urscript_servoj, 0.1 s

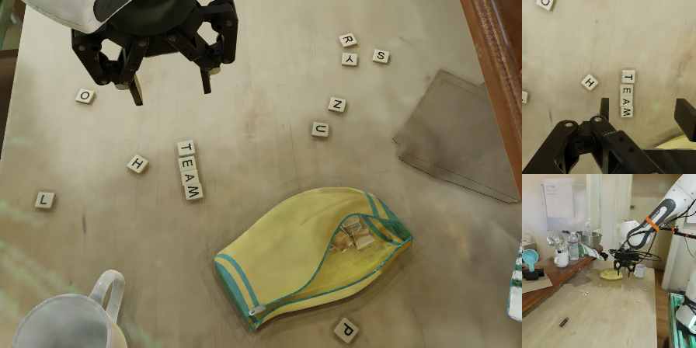R joints -1 -10 -11 -153 -3 144 68, 402 -79 116, 0 0 -100, 98 21 0, 65. Camera 503 -414 564, -2 47 -88, 100 1 -2
servoj([-0.0188, -0.1785, -0.1838, -2.6782, -0.0554, 2.5083, 1.1872])
rq_move(69)

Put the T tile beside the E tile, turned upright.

servoj([-0.0192, -0.1863, -0.1827, -2.6840, -0.0569, 2.5094, 1.1882])
rq_move(67)
